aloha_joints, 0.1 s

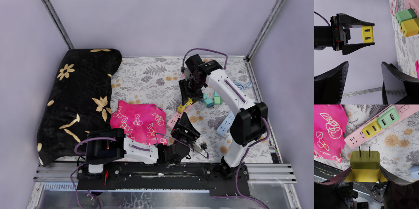R joints 25 101 95 -69 -10 12, 299 -123 169, 16 27 -95, 27 -94 -22, 41. L joints -85 107 52 42 -59 93, 202 -94 182, 90 -42 -9, 3 26 -96, 61. Camera -181 3 952, 51 2 -86, 1 -100 -2
[-1.477, 1.865, 0.914, 0.739, -1.038, 1.624, 0.70, 0.435, 1.766, 1.655, -1.206, -0.175, 0.206, 0.48]

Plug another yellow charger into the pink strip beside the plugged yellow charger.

[-1.477, 1.865, 0.914, 0.739, -1.038, 1.624, 0.71, 0.444, 1.746, 1.665, -1.210, -0.170, 0.209, 0.00]
